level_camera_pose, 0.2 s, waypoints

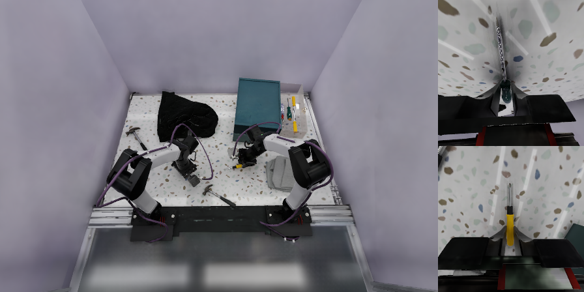R 118 944 422, -57 81 -14, -23 0 97, 17. L -192 952 414, -2 100 1, -72 0 -69, 22. Camera 964, 0 87 49, 100 0 0
R529736356443581486477500597017 L452738353498600501428500431022

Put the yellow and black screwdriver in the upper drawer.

R530735356443581486477500597000 L452738353498600501428500431000
